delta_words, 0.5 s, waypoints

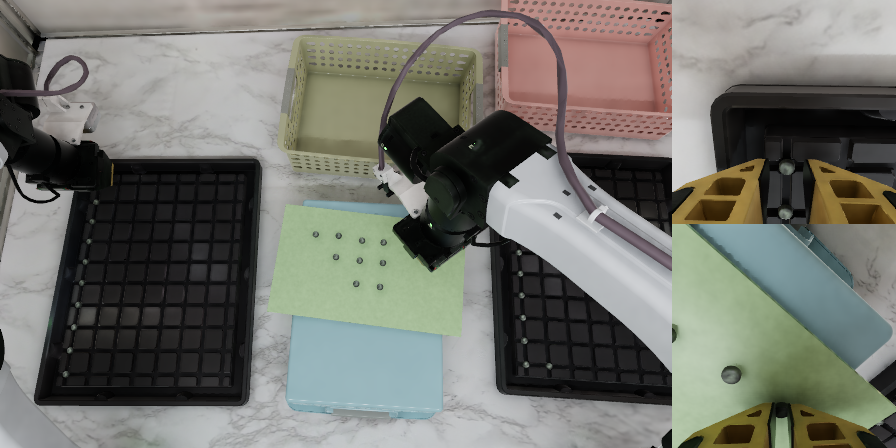R 118 594 168, 0 100 -1, 80 0 59, 8. L -384 660 298, 0 98 20, 100 0 0, 18. Camera 694, -1 95 32, 100 1 0

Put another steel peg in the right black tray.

R tipaway 0 close 5 L down 1 tipnear 1
